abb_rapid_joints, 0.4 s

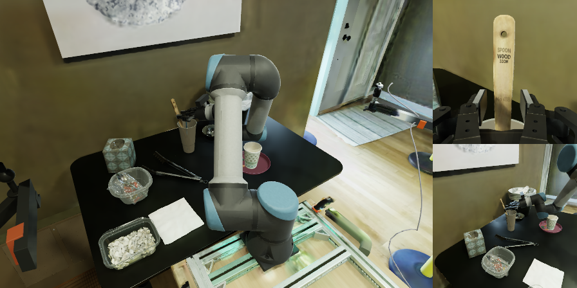R joints -209 -43 105 -204 -28 -34, 737 -1 215, 75 60 -29, 62 -78 0, 36. Camera -355 387 852, 72 -39 -58, -47 -88 1
MoveAbsJ [-208.5,-43.0,105.1,-203.9,-28.3,-34.4], vmax, fine, tool0;
g_MoveTo 35.9;

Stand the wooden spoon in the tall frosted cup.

MoveAbsJ [-209.4,-44.5,106.6,-202.9,-27.6,-35.7], vmax, fine, tool0;
g_MoveTo 36.1;
